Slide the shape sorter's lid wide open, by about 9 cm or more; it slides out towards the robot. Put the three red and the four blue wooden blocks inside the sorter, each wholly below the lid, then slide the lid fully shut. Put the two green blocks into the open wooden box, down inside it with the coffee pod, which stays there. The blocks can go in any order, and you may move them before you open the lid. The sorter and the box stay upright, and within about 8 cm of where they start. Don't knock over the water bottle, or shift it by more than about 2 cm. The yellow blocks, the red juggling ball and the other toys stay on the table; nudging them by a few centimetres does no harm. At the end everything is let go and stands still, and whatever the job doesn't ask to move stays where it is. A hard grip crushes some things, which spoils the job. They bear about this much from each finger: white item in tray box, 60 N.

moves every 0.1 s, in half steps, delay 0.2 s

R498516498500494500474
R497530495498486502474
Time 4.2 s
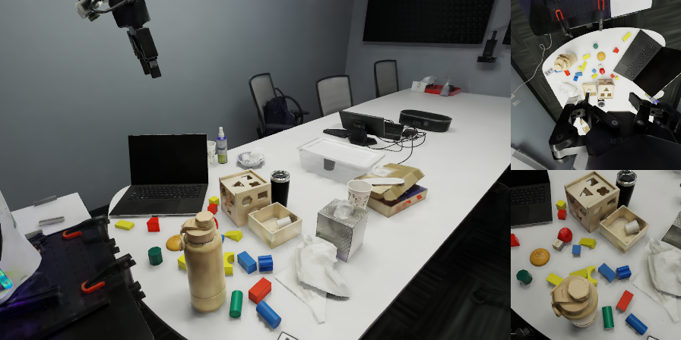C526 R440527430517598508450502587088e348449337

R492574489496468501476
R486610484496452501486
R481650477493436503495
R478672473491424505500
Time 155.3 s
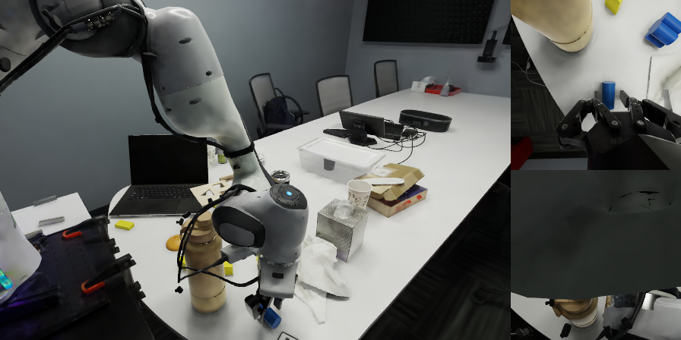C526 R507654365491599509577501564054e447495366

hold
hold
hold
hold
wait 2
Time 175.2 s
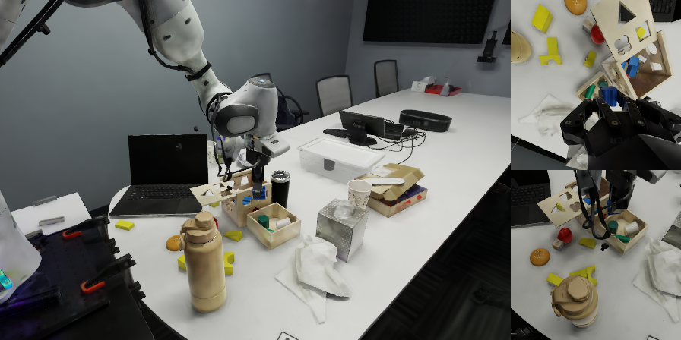C526 R501615449497598519505481598036e430477385

R453444621521534491490
R458482595513526494490
R468514572506516499490
R482532544502512500490
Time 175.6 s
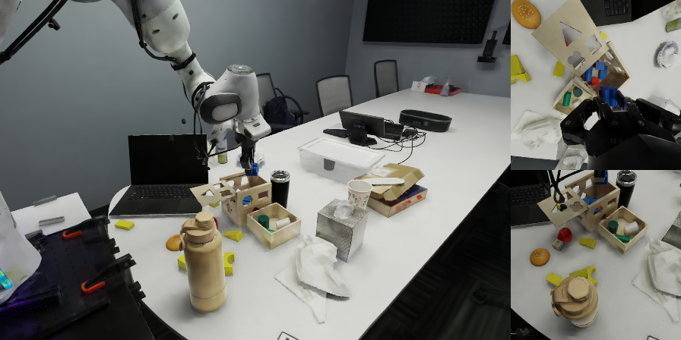C526 R495607471506595530518470594036e425475391

R498538528500508500490
R510524514500508498490
R513508506500506498490
R512494504500506498490
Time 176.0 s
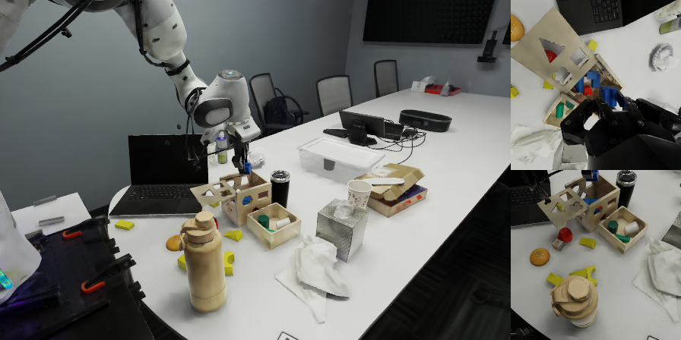C526 R490612479506595531521468592036e424478396

R510486503500506498490
R508484501500506498490
R506484501
R502486500
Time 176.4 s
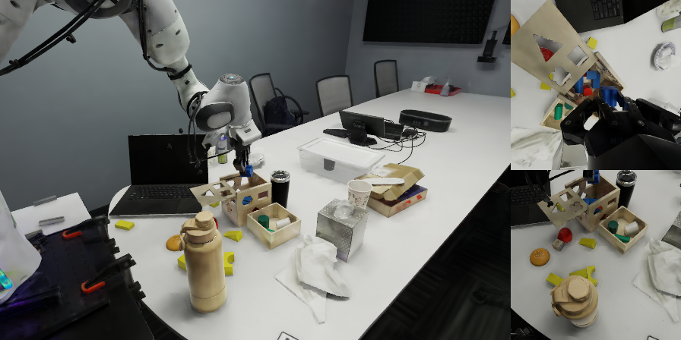C526 R491614480507595531522468592036e425480397

R498488500
R496490497
R497490495
R497492493
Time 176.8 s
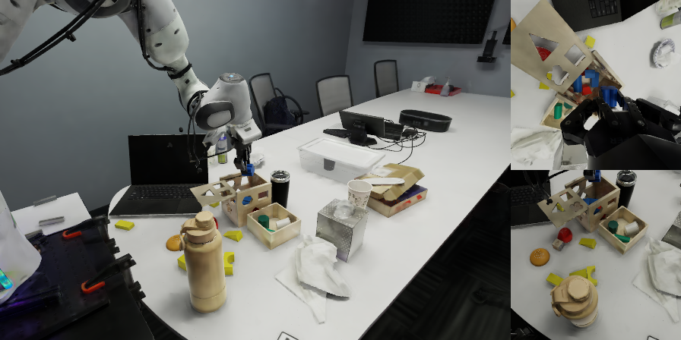C526 R491613481508595531523468592036e424480398

R495496491
R493500491
R493502493
R495502495
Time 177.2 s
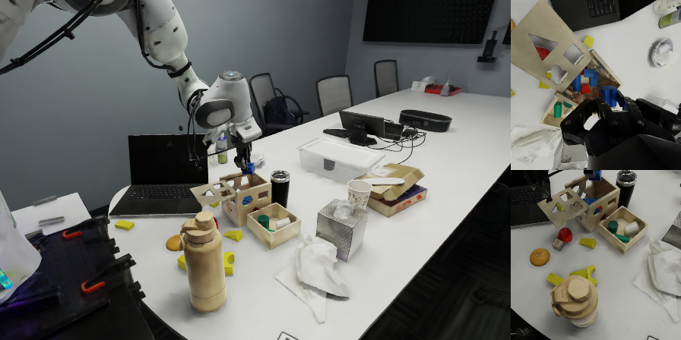C526 R492612481509595531524467591036e424479398

R496500497
hold
hold
hold
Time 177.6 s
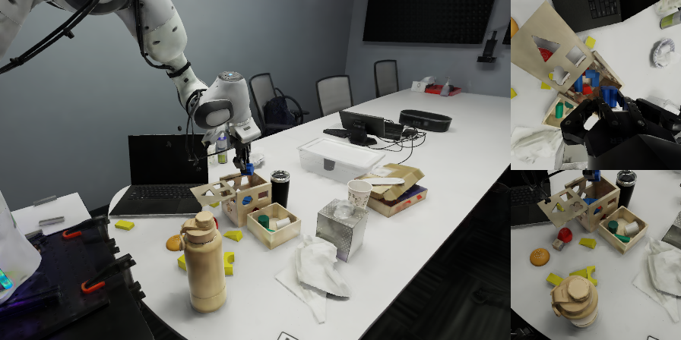C526 R491612480508595531524468592036e424479398

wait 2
R509514507498500498490
R516526516499500496490
R520552519495500491490
R523576521492500485490
R525596524490500482490
R524606528491498480490
R524598528492498483490
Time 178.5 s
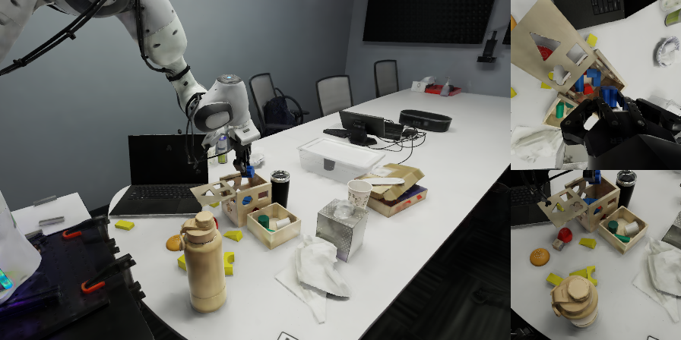C526 R492616479511595529523469592036e423481400

R527586524496498487490
R525572522497498490490
R526564518499498492490
R524558516499498494490
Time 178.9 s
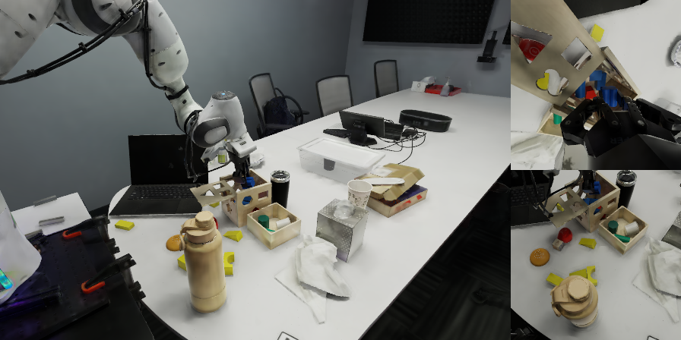C526 R492628481516595525522472593036e423489407

R520554517499498494490
R514544514
R511534510
R507524507
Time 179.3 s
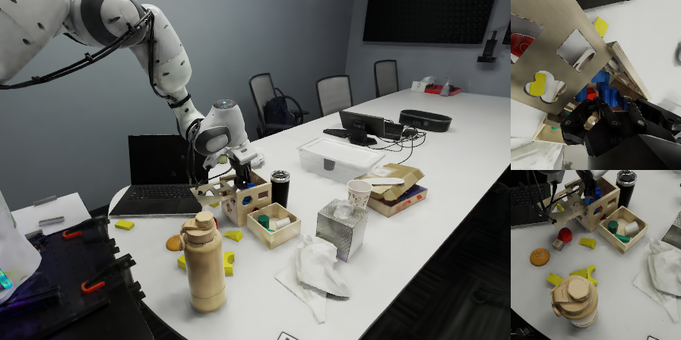C526 R493634481516595525522472593036e424494409

R503520505
R503516507
R503518505
R503518505501498496514
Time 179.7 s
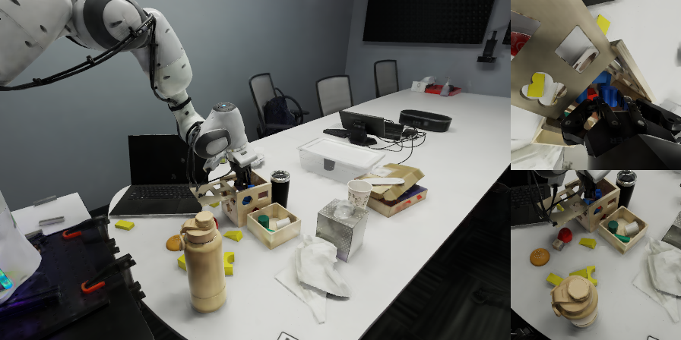C526 R493635481517595525522472593036e425495409

R503518505501498496509
R503518505501498496509
R501518504
R501516504
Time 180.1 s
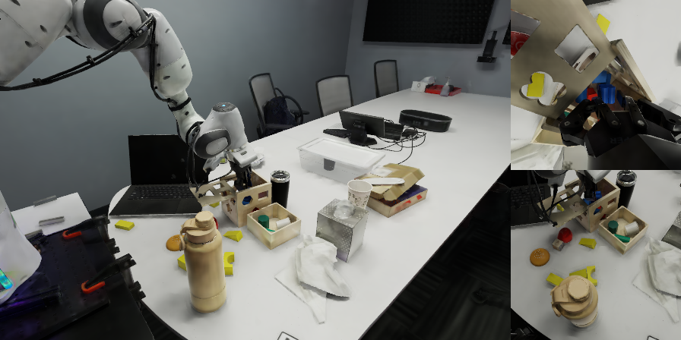C526 R493635481518595525522471593043e425495409

R501512504
R503506507
R503502507
R505498509
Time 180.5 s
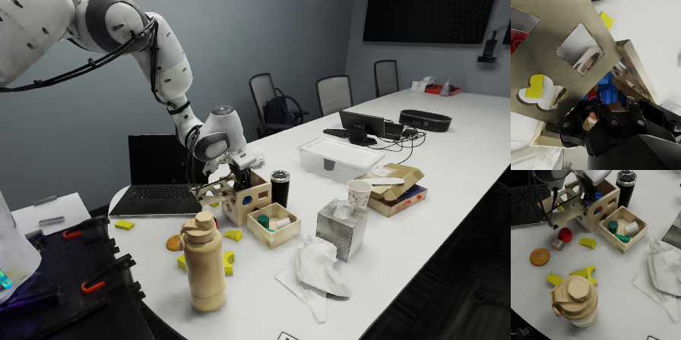C526 R493638480519595525520471594045e425497410

R503498507
R501498504
hold
hold
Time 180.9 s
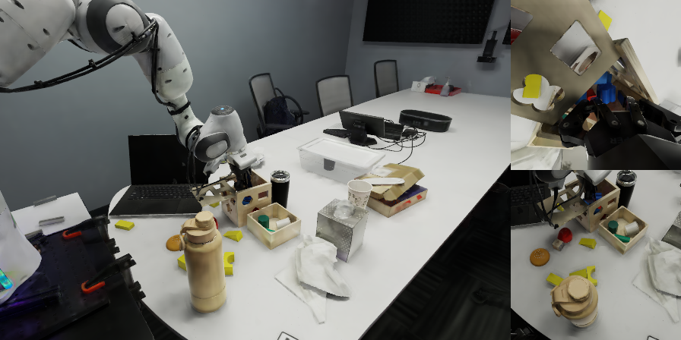C526 R493637481519595526520471593045e425497410

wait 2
R495488493
R490474488
R495442493
R498410498
R491378493
R480360481495498503500
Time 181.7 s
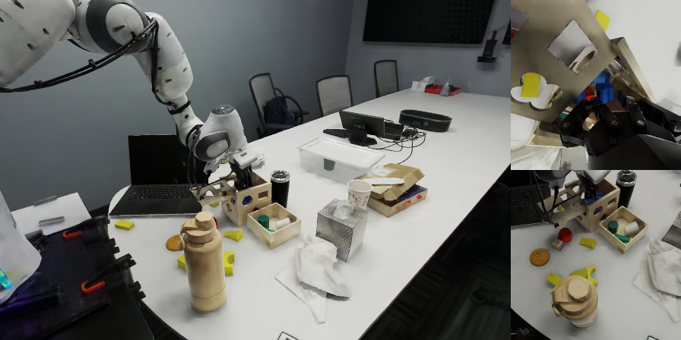C526 R494635482520594527520470593045e425496410

R448370454487482506460
R422386434479466507460
R383418403468444510460
R353442380464426511466
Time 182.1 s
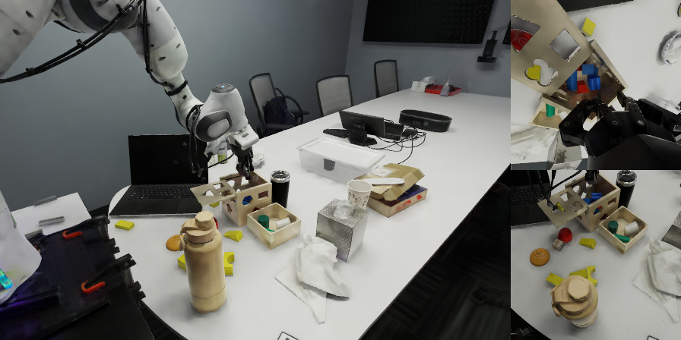C526 R494619484519594527517470594038e421485406

R333456367460416511476
R325460364462410511485
R336464372464416511494
R351464382468424510500
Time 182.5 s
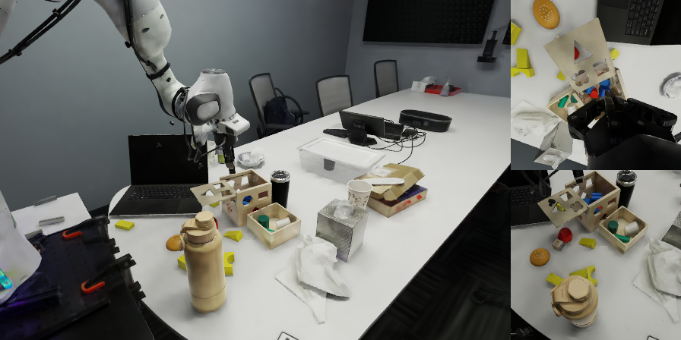C526 R477613472508599515485487598003e415472399

R390476408479448507500
R419488430487468504500
R450490451493482503500
R471490466496488501500
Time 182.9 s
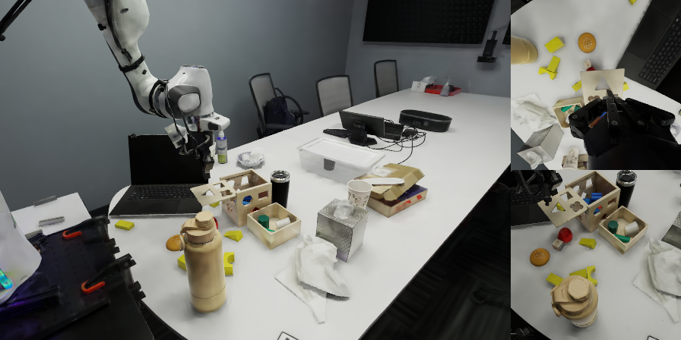C526 R459611459501600502455499589000e409464394

R485486476500490502500
R490482482500492500500
R492482485500492500500
R492480485500494500500
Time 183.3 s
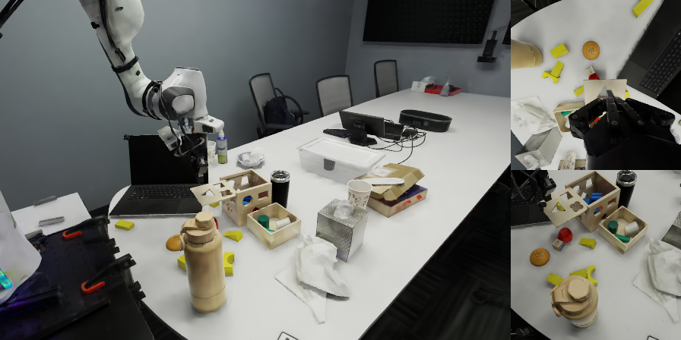C526 R455612456500600500451500587000e407462393

R492482485
R494486487
R495492491
R499498496
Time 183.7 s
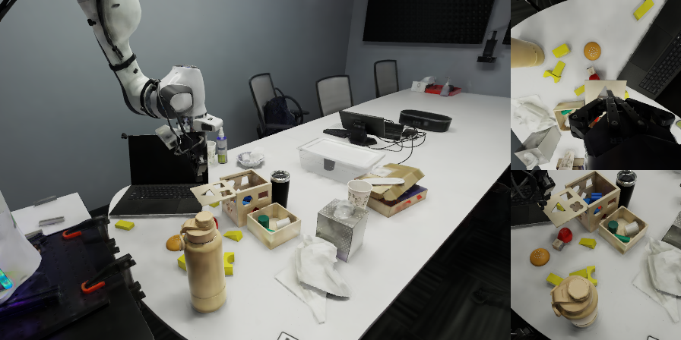C526 R454611454500600500449500586000e406461392

hold
R499504504
R499504504
R499504504
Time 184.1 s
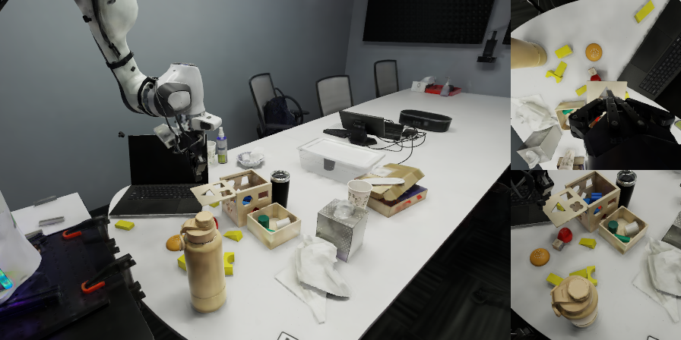C526 R454609453500600500449500586000e405460390

R499504504
R499504504
R501504504
R501504504
R504504503
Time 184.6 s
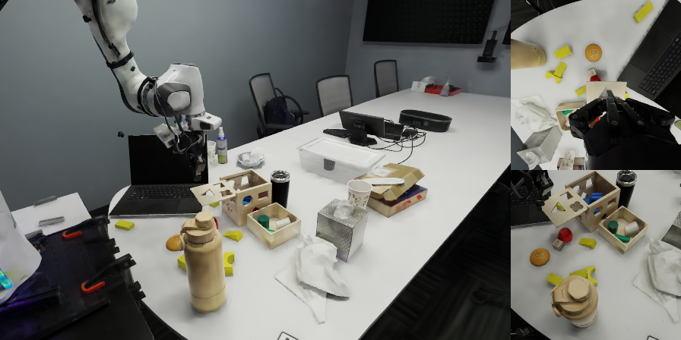C526 R453610453500600500449500586000e405460390

R504504503
R504504503
R503504505
R503504505
R502502502
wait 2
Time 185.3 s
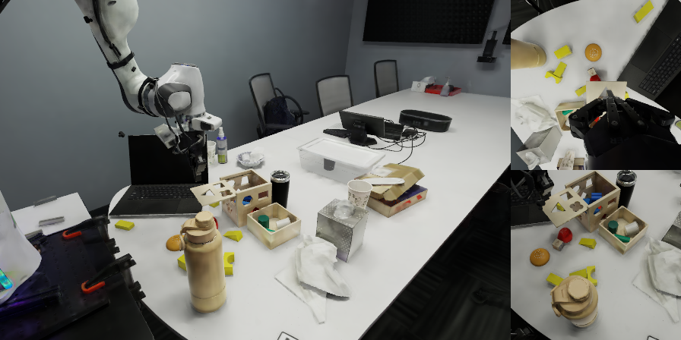C526 R454610454500600500449500586000e405460391

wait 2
R489504494
R477508489
R457520476
R436530465
R436540465
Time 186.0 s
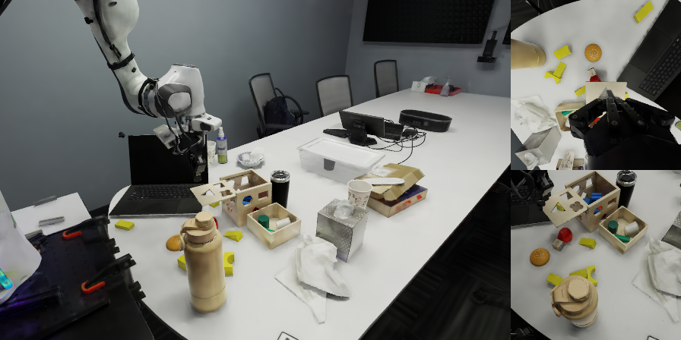C526 R453611453499600499449501586000e405461391

R444548470505504497500
R463556479505506495500
R480564487505506495500
R491572495505506495500
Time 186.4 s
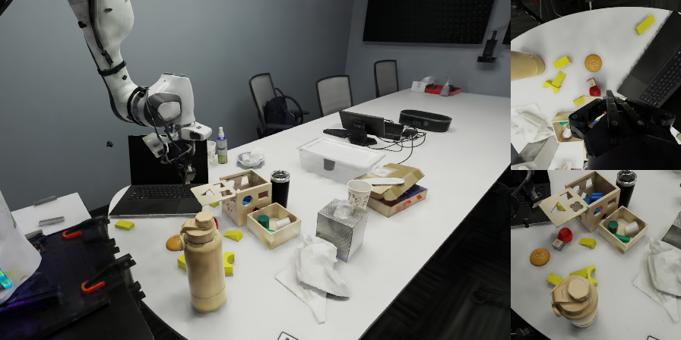C526 R444617449498600498447501585000e405461393

R498578500505506497500
R507564507505506497500
R518550517505506497500
R535528527505504495500
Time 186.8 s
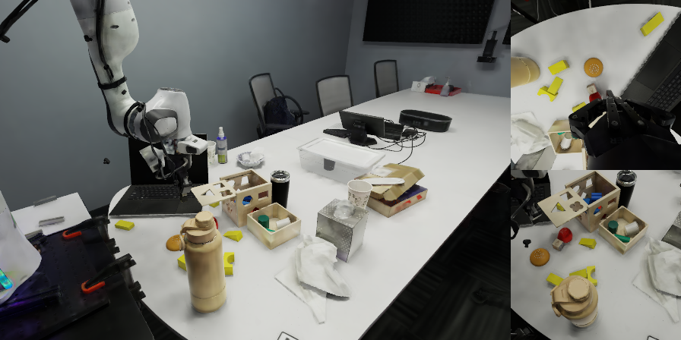C526 R442626446498600498448501585000e408466397

R548512535505504495500
R563502543505504495500
R572500545
R577502543
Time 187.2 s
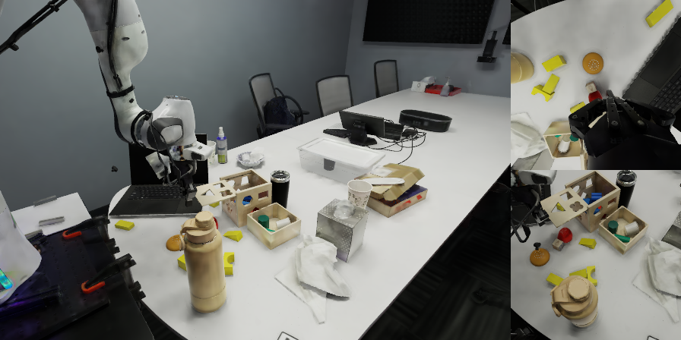C526 R446631449499600499449501586000e411471401

R583502544
R584504546
R586506549
R576506547
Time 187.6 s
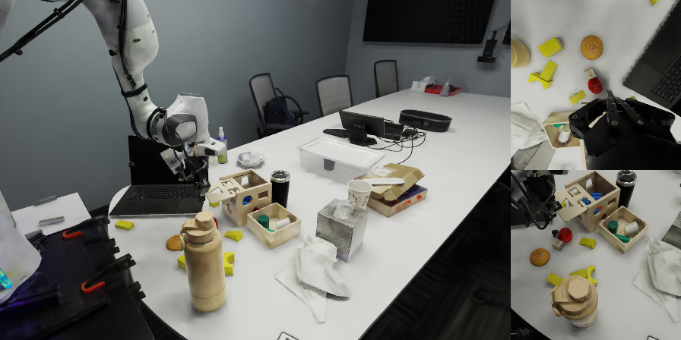C526 R457630455500600499450501587000e414474402

R567508544
R553508538
R544508532
R537508527
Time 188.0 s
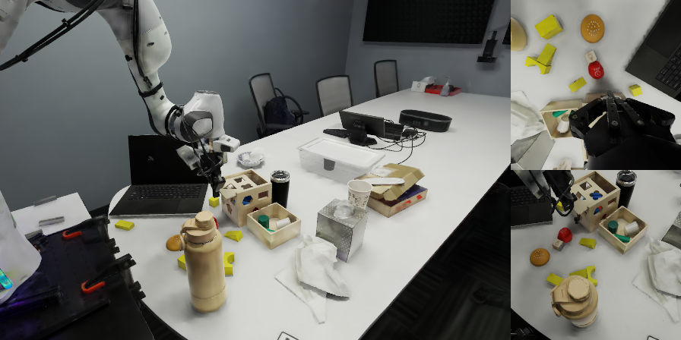C526 R467630461501600499450501586000e417478403

R533506523
R524504518
R517504510
R509504507
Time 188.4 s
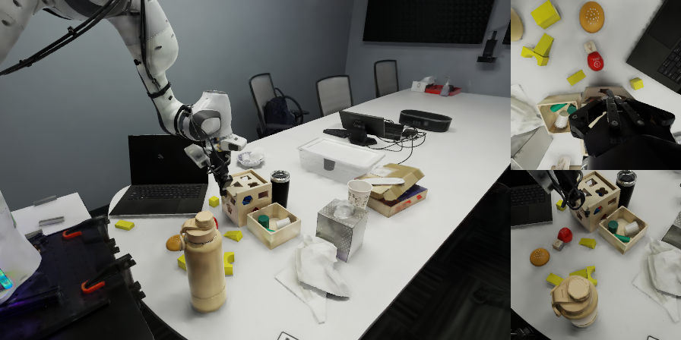C526 R472630464501600499450501586000e419481404

R505502505
R504502503
hold
hold
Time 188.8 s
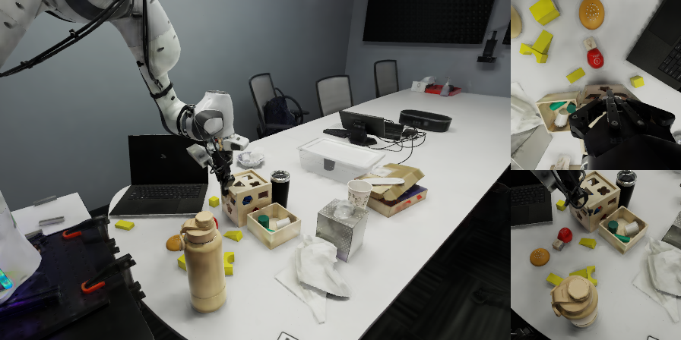C526 R474631465501600499450501586000e420482405

hold
hold
hold
hold
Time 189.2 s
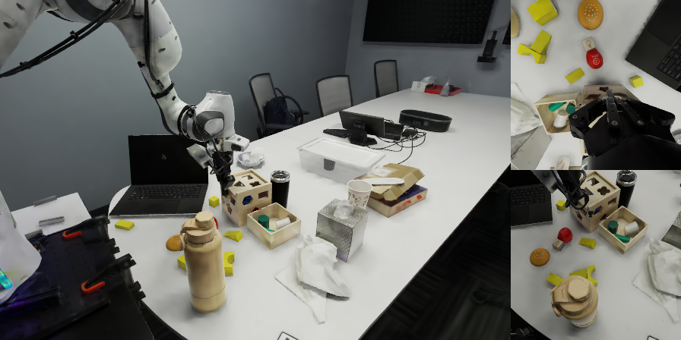C526 R473631465500600500450500587000e421482404

hold
hold
R492494497
R483486492
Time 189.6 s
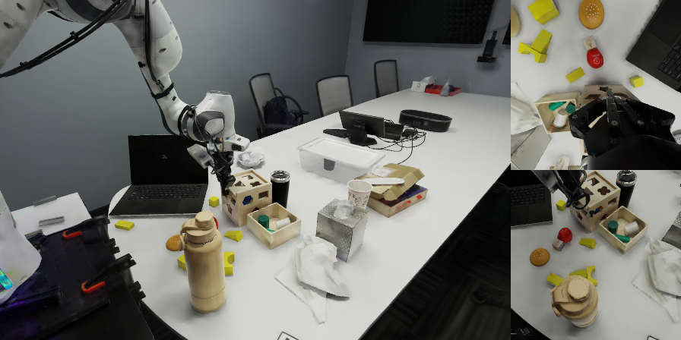C526 R474631465500600500449500586000e421482403

R477464489
R474442486
R476406484
R478374483
R488356486498502502540
R497350492498502502540
R505358495498502502540
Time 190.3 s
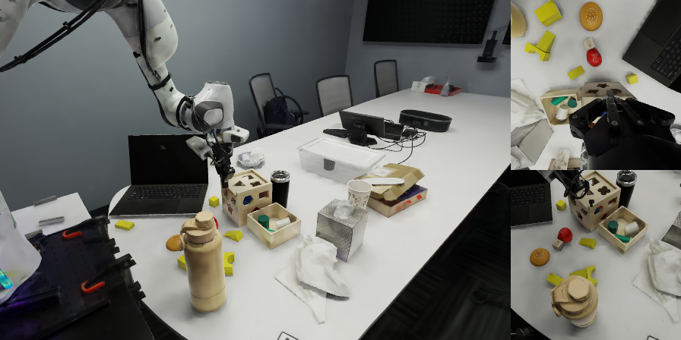C526 R474621467501600500449500586001e419477401

R512372500499502504540
R508402501499502504540
R504428503499500504540
R492460499499500504540
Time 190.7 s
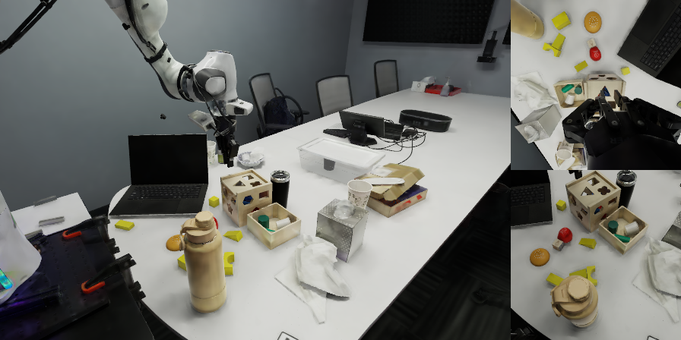C526 R478601468502600500450501586032e414468395

R484482498499500506540
R480494495499500506534
R478496495501500506525
R480496497501500504517
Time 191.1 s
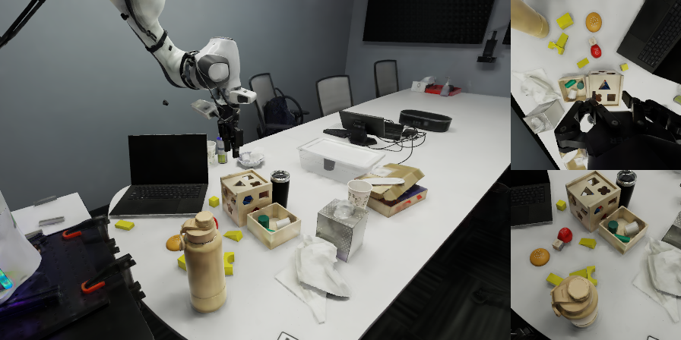C526 R481595469502600499450502587067e413466394

R480496497501500504508
R480496497
R484494496
R489494494
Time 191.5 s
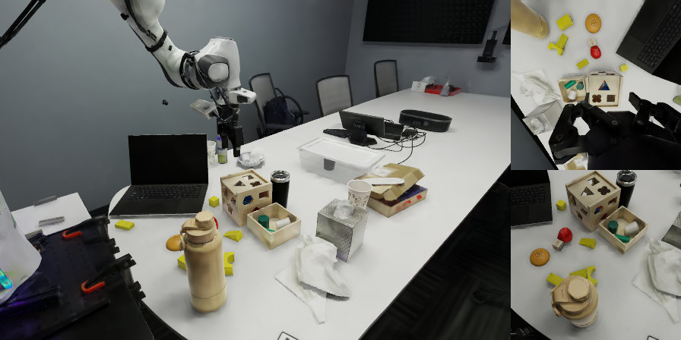C526 R480595469501600499450501587088e413466393

R491494493
R495494493
R497496495
hold
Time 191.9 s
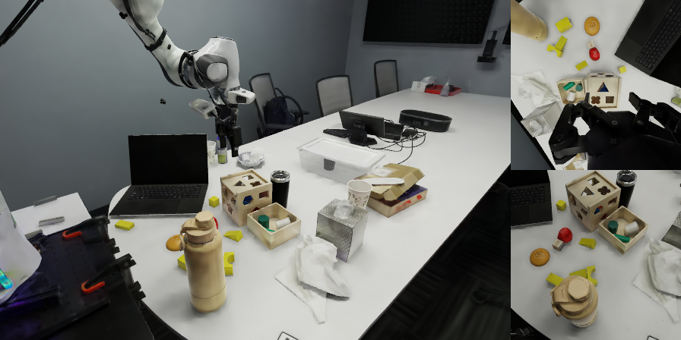C526 R478594469500600500450500587088e412466393

hold
hold
R504502503
R504502503
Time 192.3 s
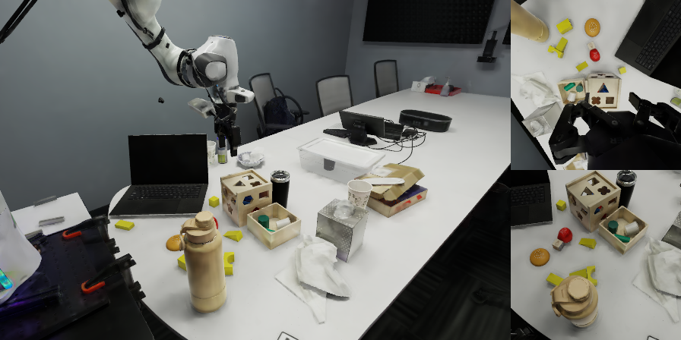C526 R478594468500600500450500587088e412465392

R504502503
R504502503
R504502503
R504502503
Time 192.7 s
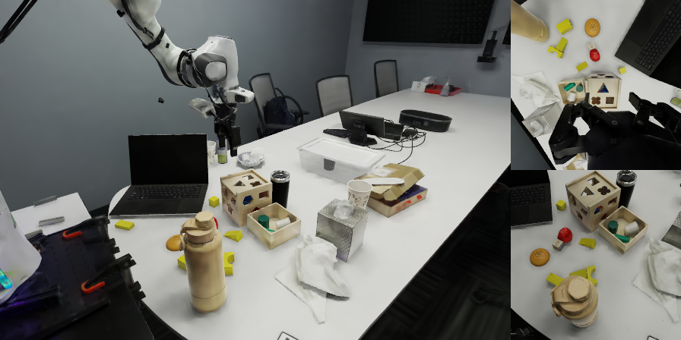C526 R478594468500600500450500587088e412465392

R504502503
R504502503
R504502503
R504502503
